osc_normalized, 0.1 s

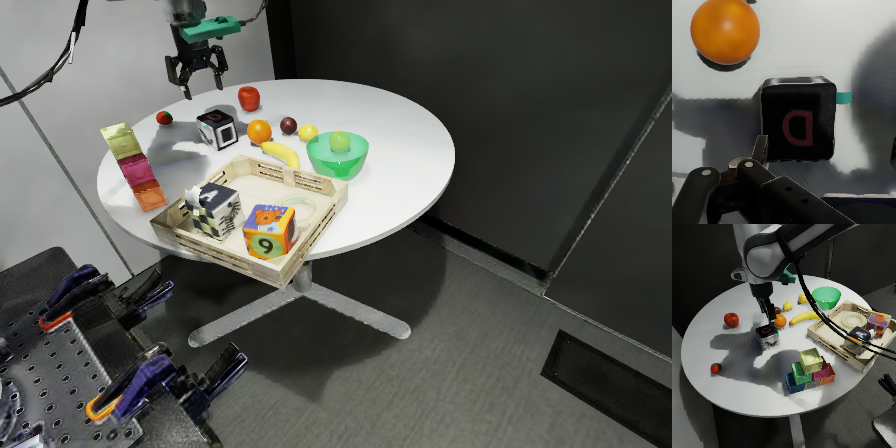R 638 407 150, -1 1 -100, -100 1 1, 88. Camera 206 -426 480, 55 50 -67, 66 -75 -2

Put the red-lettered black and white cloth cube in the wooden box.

[0.006, 0.010, -0.014, 0.000, 0.000, 0.000, -1.00]
